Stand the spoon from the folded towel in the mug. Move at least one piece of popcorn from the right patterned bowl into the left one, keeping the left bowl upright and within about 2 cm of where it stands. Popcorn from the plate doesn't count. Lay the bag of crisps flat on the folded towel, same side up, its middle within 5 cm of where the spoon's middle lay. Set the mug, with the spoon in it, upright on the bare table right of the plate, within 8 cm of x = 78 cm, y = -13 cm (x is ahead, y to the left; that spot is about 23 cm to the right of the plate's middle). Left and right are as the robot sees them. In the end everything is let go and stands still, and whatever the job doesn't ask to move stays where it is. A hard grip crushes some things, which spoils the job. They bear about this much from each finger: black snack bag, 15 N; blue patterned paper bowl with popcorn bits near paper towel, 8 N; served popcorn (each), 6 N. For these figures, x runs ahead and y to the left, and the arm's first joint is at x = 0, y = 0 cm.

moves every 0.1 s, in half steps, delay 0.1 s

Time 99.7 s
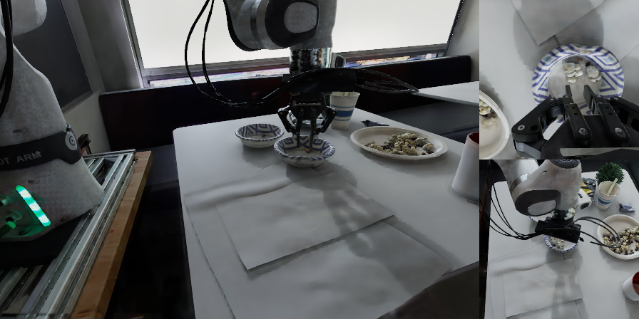C527 R538565388501600500401500514027e464418351

R499528499499492501500
R503532503
R506532503
R507534502
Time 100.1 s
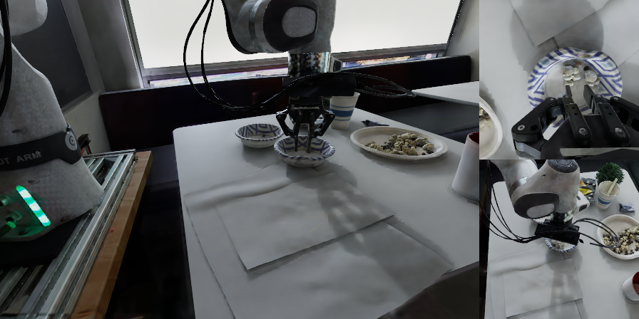C527 R537567387499600500401499511027e464418351

R510532502
R511530500
R511524500
R513520499
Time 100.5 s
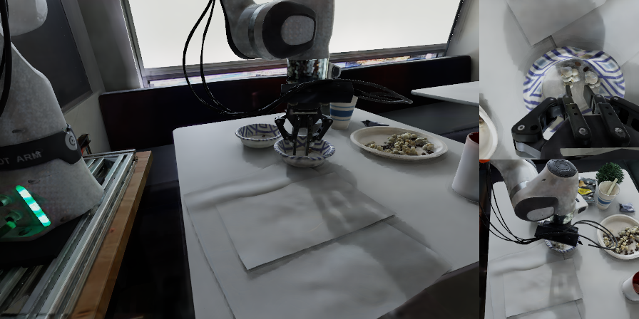C527 R536570387499600501401499511027e466420351

R514516497
R516514499
R516512499
R516512499
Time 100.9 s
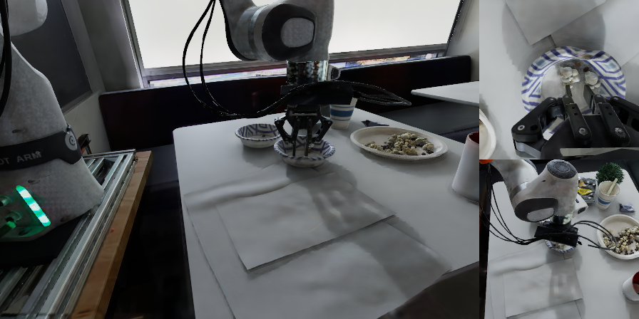C527 R536571387499600501401499510027e466420351

R516512499
R513510502
R507510502
R503506503
